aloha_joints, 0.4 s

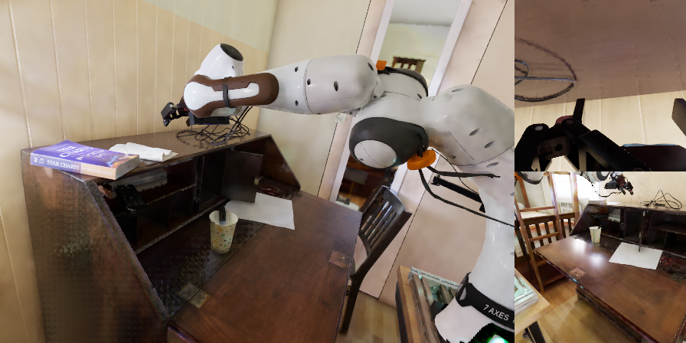R joints 19 59 -45 -56 37 149 3, 932 -108 323, 66 -23 -71, 33 94 -1, 83. Camera 353 589 505, 32 -89 -33, -90 -39 17
[0.329, 1.035, -0.789, -0.972, 0.654, 2.598, 0.047, 0.95]

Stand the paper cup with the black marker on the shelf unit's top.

[0.597, 0.828, -0.874, -1.445, 0.668, 2.785, 0.006, 1.00]
